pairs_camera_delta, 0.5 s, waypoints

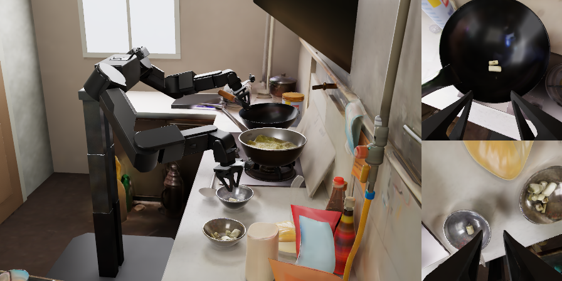R 80 167 1589, 20 94 28, -59 34 -73, 36. L 188 -207 2327, 52 75 40, 22 34 -91, 68. Camera 830, 0 -94 -34

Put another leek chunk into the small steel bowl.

R: position x=-36 y=+58 z=-125 rotation rx=+3.8 ry=+19.5 rz=+3.8 grip=-5 | L: position x=+0 y=+0 z=+0 rotation rx=-0.2 ry=-0.6 rz=-0.4 grip=+1
